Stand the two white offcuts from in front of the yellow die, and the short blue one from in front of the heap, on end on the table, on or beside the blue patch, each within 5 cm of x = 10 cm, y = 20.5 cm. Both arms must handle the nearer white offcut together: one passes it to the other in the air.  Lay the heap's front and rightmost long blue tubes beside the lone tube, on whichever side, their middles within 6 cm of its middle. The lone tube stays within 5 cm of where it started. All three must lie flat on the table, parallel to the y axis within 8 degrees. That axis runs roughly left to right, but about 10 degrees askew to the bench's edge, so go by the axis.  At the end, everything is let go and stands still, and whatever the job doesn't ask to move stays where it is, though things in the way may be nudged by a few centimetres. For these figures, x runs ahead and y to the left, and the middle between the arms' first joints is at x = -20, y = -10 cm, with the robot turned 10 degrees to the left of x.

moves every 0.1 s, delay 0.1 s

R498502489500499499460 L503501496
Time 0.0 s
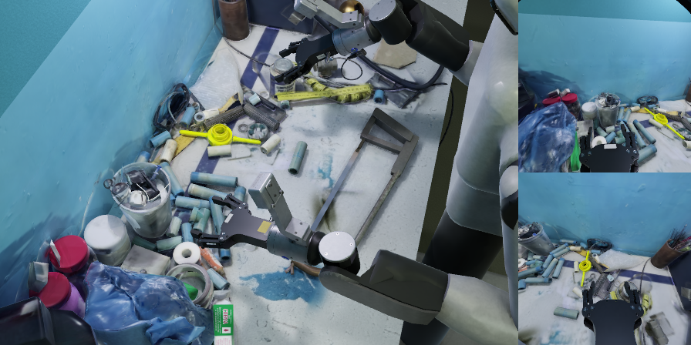C554 R514736495420559512515501599070e638729472 L478734397414526544546500589071e610726339

R495504477500499499460 L506501491500502500500
R493504466500498498472 L507502490499503499500
R492505462500497498490 L506501490499504500500
R491504462500497498500 L506501492499504500500
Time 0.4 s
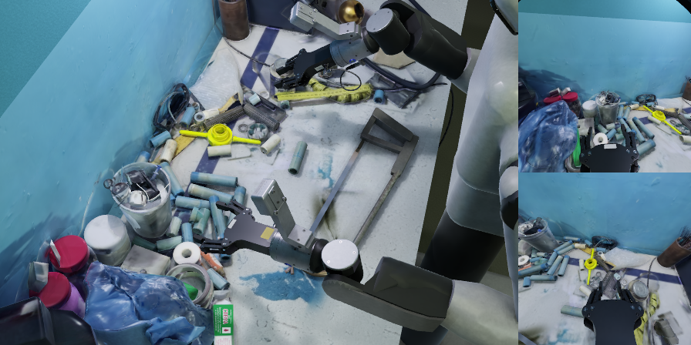C554 R513738486422562511514499599032e637729469 L480735394416527547549500587071e611724336

R494503476 L503501493
R494502475500498498500 L503500495499503499500
R494504471501497496500e488501499 L505500494499506499500
R492505460500495495500e486500516 L505501491498506500500
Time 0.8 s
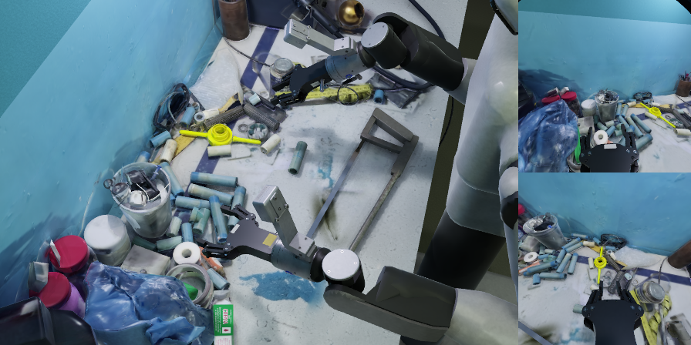C554 R511740475424564509511499599030e633730466 L481735392419528551553500585071e612723332

R494503475501497497500 L503501493499504500500
R494504478503496496500e481496532 L504502494499505499500
R493505470501495494500 L505502493498507499500
R491504467503494494500 L504502491498508499500
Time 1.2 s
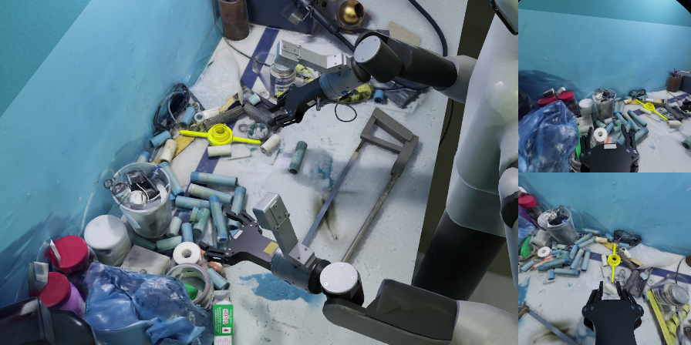C554 R509742463427568505507499600030e629730473 L483735390423529556559501581071e611721328

R492501478503496496500 L503502493498506499500
R493502477502495495500 L503502493498507499500
R492505472502495493500 L505502494498509499500
R490505466502493493500 L504503490497510499500
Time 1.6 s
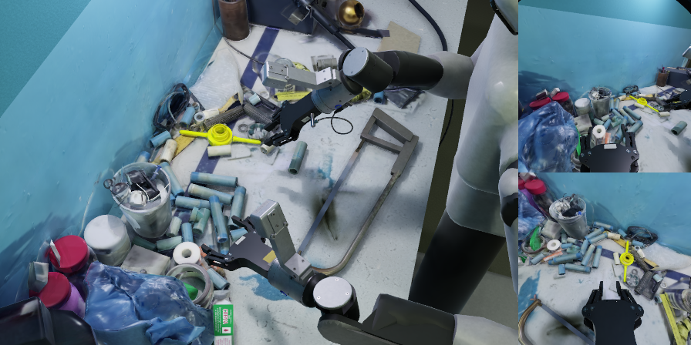C554 R507745451435576501499497600030e616728479 L485735388431531565569502573071e609719321

R492501475501495496500e473492506 L503502493498507499500
R492502477502495495500 L502502492498508499500
R492505472502494493500 L505501494498511498500
R491505464501493492500 L503501490496512499500
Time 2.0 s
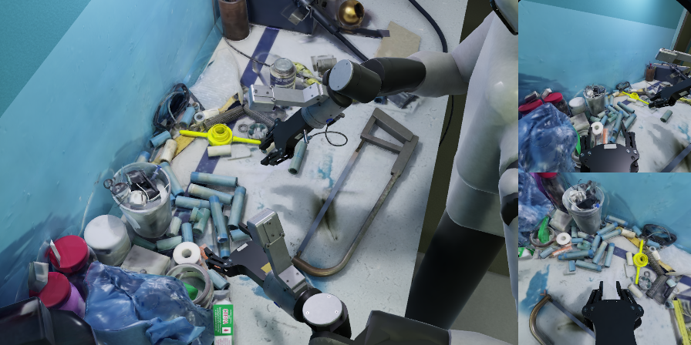C554 R505747441441581499492496600030e606725480 L487736386439534572576502564071e606716316

R490505465502492490500e453474515 L504500490496514499500
R490506465502491489500e427437545 L505502488497515498500
R485502495508494494500e447449528 L502501490497510499500
R486501491506494494500 L502501490497511499500
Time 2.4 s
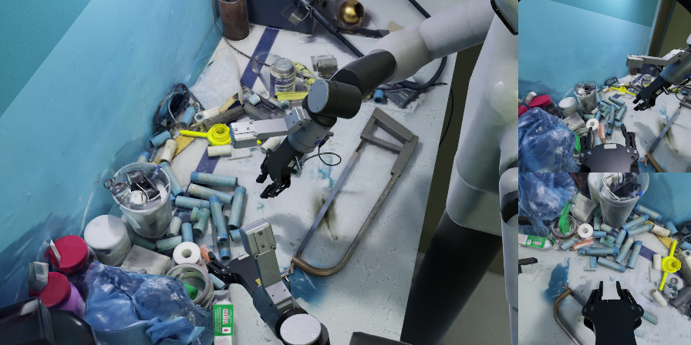C554 R503751423456589491479499598030e584711486 L490737382457539581588502547071e598710307

R491506478503492491500 L506500490497515499500
R492507473502491490500e469476482 L505502486496515499500
R493506477501493492500e471473486 L505502488497513498500
R492501491502497497500 L502501492498507499500e484484487
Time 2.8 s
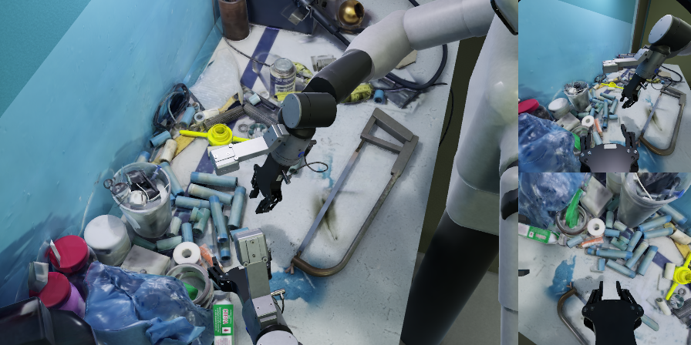C554 R501754415469595490468499595030e573702482 L493738379474543586596501528071e590706302

R494503492502497497500 L502501492498506500500e488482487
R497507490501496495500e485482492 L507503491498508499500
R497505490500497496500e485479496 L505503492499506498500
R494504499 L503501493499504499500
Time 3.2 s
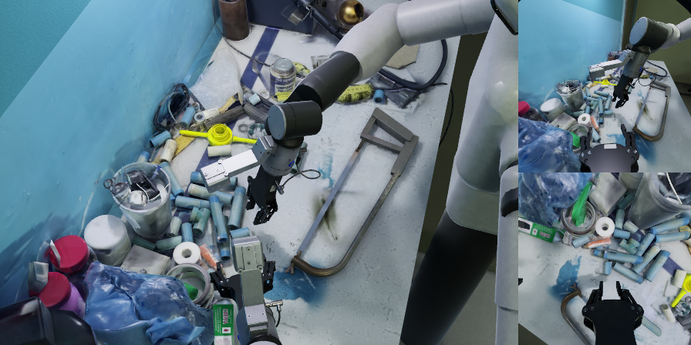C554 R500757411475596490463500593030e567696479 L495738376483545588598501519071e585700298

R496505499501499499500 L504501494499503500500e493481488
R499507498e492486499 L504500493499503500500e493478487
R499505498500499499500e491481501 L505504493498503499500
R496503503 L504503495
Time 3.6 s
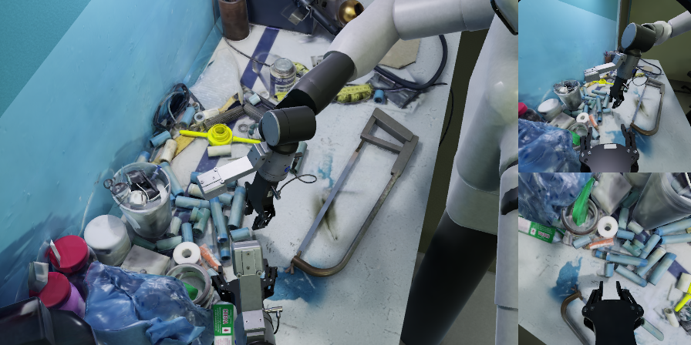C554 R499759409478597489461501592030e564692478 L496738373488546588599501514071e583695295

R496505504 L504502495
R498507502 L504501494500501500500e497483491
R499505500e495489500 L502501496e495484492
R501502499e495489500 L502504496
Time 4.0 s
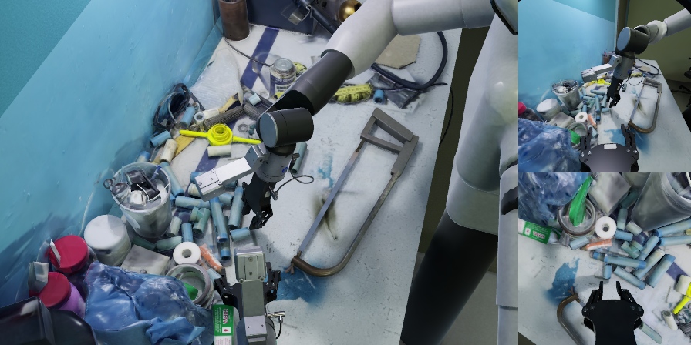C554 R498761410477597490461500592030e563689479 L497738372489545588599500512071e583692293

R497498502 L501502499
R498499501
hold
hold
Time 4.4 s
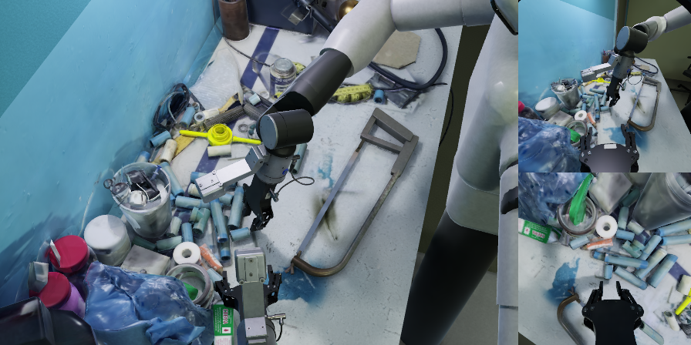C554 R498762410478597490461500592030e562687479 L498739371489546588599500512071e582690292

R499502500501501500500
R498505499501503500500
R499507497500503500500
R500509497500503499500e497497496
R501509498500503499500e497496496
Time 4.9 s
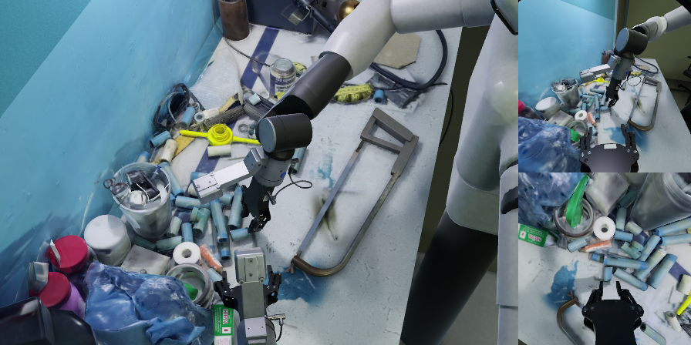C554 R498763410477597492465500594030e562687477 L498739371489546588599500512071e582690292

R499504500
R499504499500502500500
R499506498500503500500
R500508497500504500500
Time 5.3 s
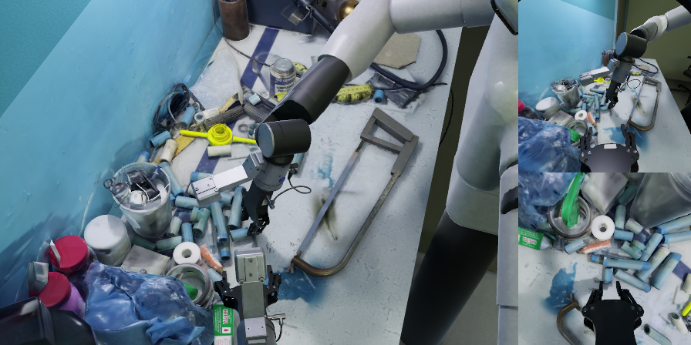C554 R497765409477597493468500595030e561686476 L498739371489546588599500512071e582690292

R501509497500504499500
R501509497500503499500
R500508498
R501508499
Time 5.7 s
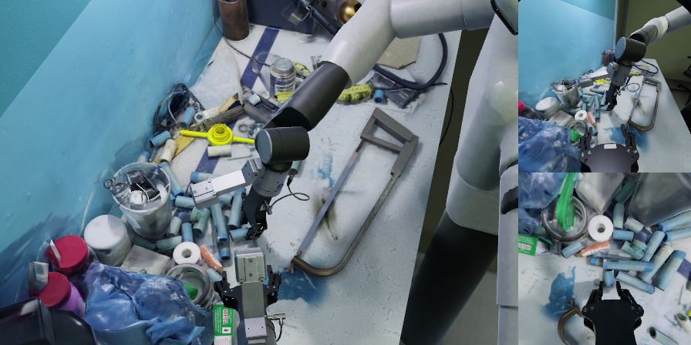C554 R496768409477597494472500596030e561687474 L498739371489546588599500512071e582690292

R501508499
R501508499
R501507499
R501507499
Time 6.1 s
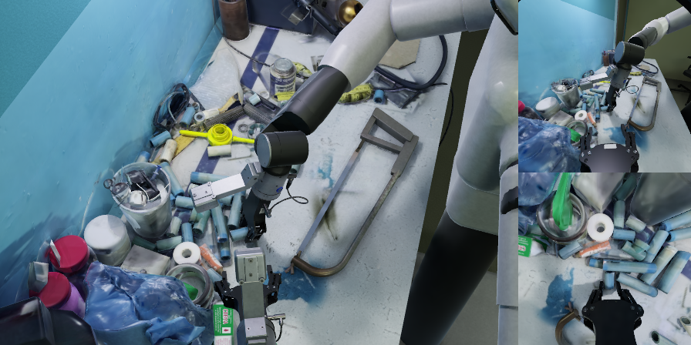C554 R496770409477597494472499596030e561688473 L498739371489546588599500512071e582690292

R502508499
R502508500
R502506499
R500500500
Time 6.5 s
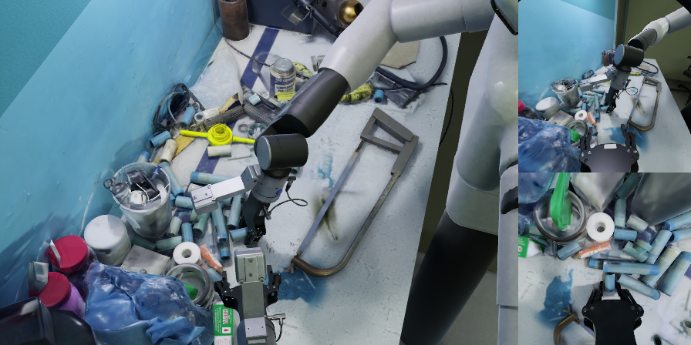C554 R496772408476597494472499596030e561689472 L498739371489546588599500512071e582690292

R500500500
R500499500
hold
hold
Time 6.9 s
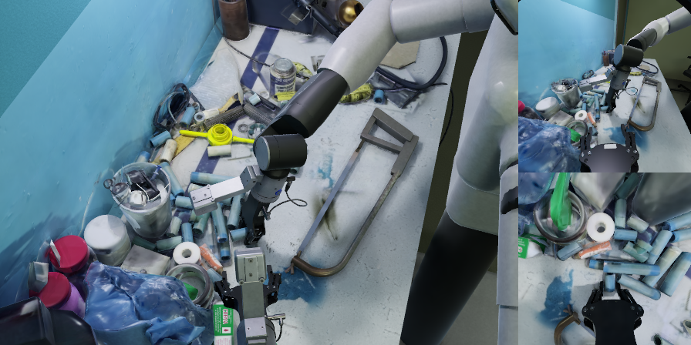C554 R496772408477597494472500596029e561689472 L498739371489546588599500512071e582690292

hold
R500500500500500501482
R500500500500500501482
R501500501500500500488
R500501502500500500490
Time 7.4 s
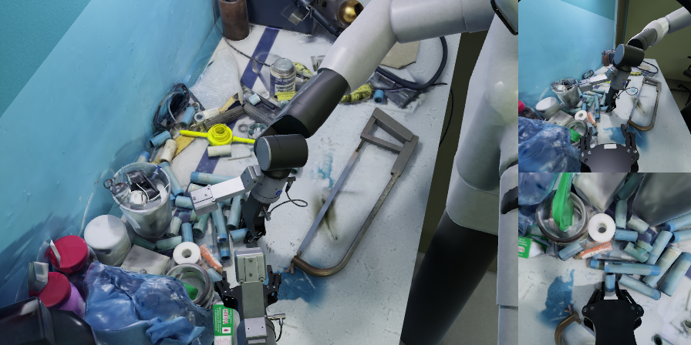C554 R496771408476597494472500596022e561689472 L498739371489546588599500512071e582690292

R500501501500500500490
R500500500500500500490
hold
R501490500 L501500508500501500473
R500480500 L501499517500501500473
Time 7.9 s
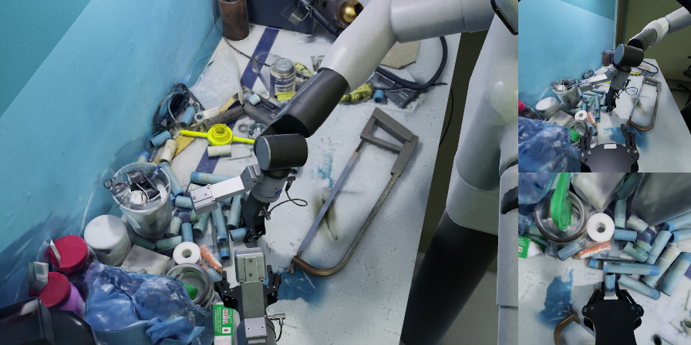C554 R496772408476597494472499596022e561689472 L498739371489546588599500512071e582690292

R499472502497495503490 L502497524500502500481
R500471506495492505490 L503497525501503500500e489499502
R503475514494488507490 L503497526501504500500e487500503
R504477517492485509490 L503498525500505500500
